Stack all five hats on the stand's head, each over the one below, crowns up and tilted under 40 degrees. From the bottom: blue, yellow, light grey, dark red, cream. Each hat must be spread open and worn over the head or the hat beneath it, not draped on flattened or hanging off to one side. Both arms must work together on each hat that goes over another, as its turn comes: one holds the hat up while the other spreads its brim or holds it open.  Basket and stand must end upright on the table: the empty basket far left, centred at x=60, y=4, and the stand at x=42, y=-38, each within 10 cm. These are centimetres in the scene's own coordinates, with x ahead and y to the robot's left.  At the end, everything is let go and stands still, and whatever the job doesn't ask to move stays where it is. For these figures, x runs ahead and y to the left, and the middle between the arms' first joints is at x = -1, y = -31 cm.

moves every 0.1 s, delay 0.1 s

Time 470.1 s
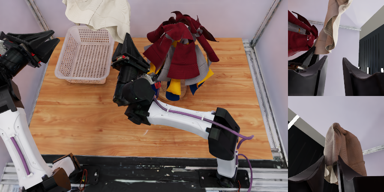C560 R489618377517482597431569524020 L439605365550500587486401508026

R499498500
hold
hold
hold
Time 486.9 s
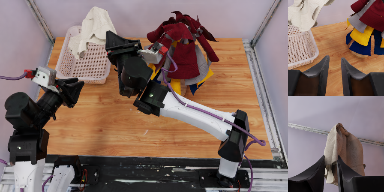C560 R476615378485486598520597517020 L449644352546502589589497455021

R482505499506496468490 L499552505499490530500
R479509500505496467490 L498552506499489531500
R477511500505495466490 L495553507500487532500
R477512499505495466490 L494552507501487532500
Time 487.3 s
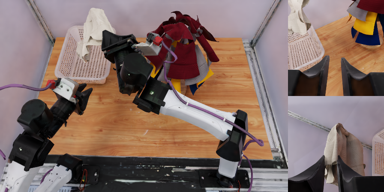C560 R473614378479486597542588522020 L455651351546507589586522454021

R479512499505495466490 L496549506502487533500
R479512498505496467490 L496545505504487533500
R479513496505496467490 L497542505505488533500
R479514495504496467490 L498543505505488534500
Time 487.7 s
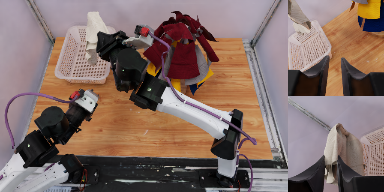C560 R469615378472488595563573527020 L459659349543510590578545457021

R479518492504495468490 L499544505505489535500
R480520490504495469490 L502544504506490536500
R481523488504496470490 L503543502506491536500
R482523487504496471490 L503541501507492536500
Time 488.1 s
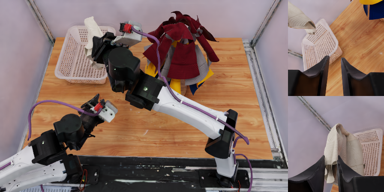C560 R464618376466493594578554532020 L463666349537514592564568464021

R482522487504497473490 L503538500507492535500
R484522488503497473490 L503536499507493535500
R485520488504497474490 L502532499506493535500
R486520489504497474490 L501529499506493536500
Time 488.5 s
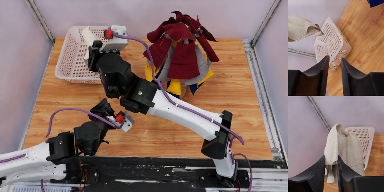C560 R459623371462498592586536536020 L468671348532515594544585471021

R487521488504498474490 L499526499506493536500
R487521488504498474490 L498524499505494537500
R488524488503498475490 L497522499505494537500
R490526487503498476490 L496519499505495536500
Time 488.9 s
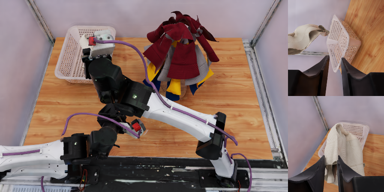C560 R455628367458504591590517541020 L472675347526518595519595477021

R493529487502499479490 L497515498505495536500
R495530487501500481490 L497512497506495536500
R496534487500500483490 L498509497506495536500
R497540488500501483490 L497509498506495537500
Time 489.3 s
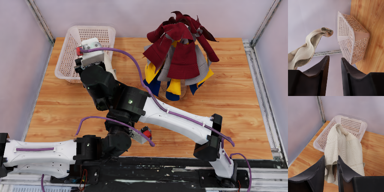C560 R453632363456508589590506544020 L475677346521520596495598481021

R499534492500501486490 L493508499505495530500
R502527493500502488490 L492507499505495528500
R505516493501502491490 L492507499505495527500
R505514493501502492490 L493507499505496527500
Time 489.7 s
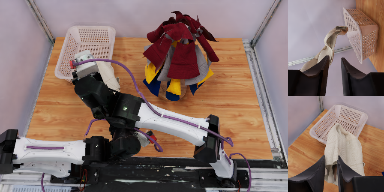C560 R451643360455515588589496546020 L477678345516520597475596484021

R506514494502502492490 L492507499504496523500
R506509494502502493490 L489506500503496518500
R507505496502503494490 L488505500502496514500
R508501496502503496490 L489505501502496512500
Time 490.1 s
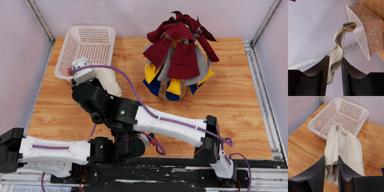C560 R450649358455519587588491547020 L478678345514520597464592486021

R508502496502503495490 L489505501502496512500
R508505495502503495490 L489506501502496511500
R508506495502503494490 L490505501502496510500
R508505496502503494490 L491504500501497508500
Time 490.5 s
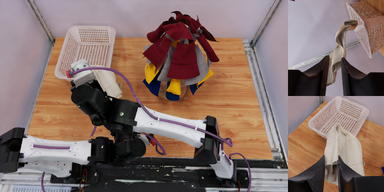C560 R450650357455520587588490547020 L477678345512519597460591487021

R509500498502503496490 L493504500501498506500
R509498500502503497490 L495503500500499503500
R509497501502503497490 L498502501
R509497501502503497490 L499503501
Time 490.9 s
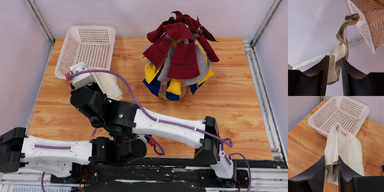C560 R449651356455521587587489547020 L476679345509519598454588487021

R509497501502503497490 L500502500
R508497500502503497490 L500502500
R507497500502502498490 L500502500
R505496499 L500502500
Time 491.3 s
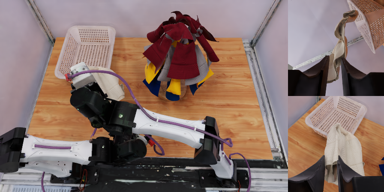C560 R451652356458521588588486545019 L476679345509519598455588487021

R504496499 L500502500
R501494500 L500502500
R500494500 L500502500
R499496500
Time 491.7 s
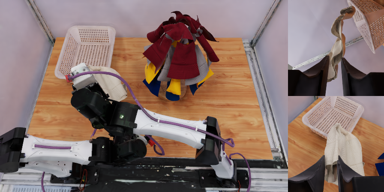C560 R452651356459521589588484545019 L476679345509519598455588487021

R498498500
R498498500
R498498500
R498498500
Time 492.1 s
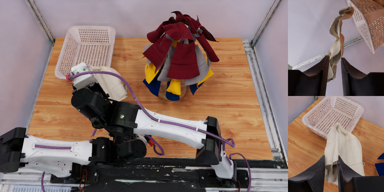C560 R452651356459520589588484545019 L476679345509519598455588487021

R498498500
hold
hold
hold
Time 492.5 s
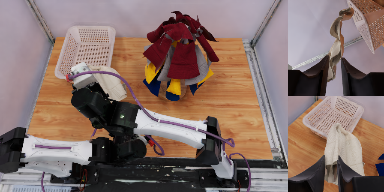C560 R452651356459520589588485545019 L476679345509519598455588487021

hold
L504505505
L507509510
L509513514
L512514517
L514513516
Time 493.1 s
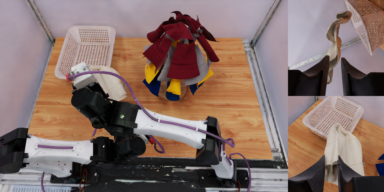C560 R452651356459520589588485545019 L476683348508519598456589486021

L514510514
L513507512
L510504508
L509503507
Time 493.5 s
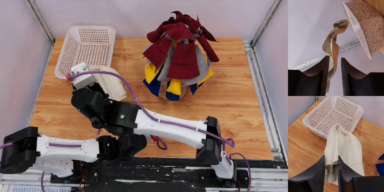C560 R452651356459520589588485545019 L479686351508519598456589486021

L508504507
L507506508
L507507509
L506507508
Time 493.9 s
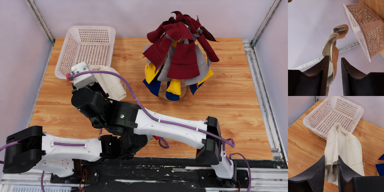C560 R452650356458520589588485545019 L480687353509519598457589487021

L506505506
L504503504
L503502503
L502502502
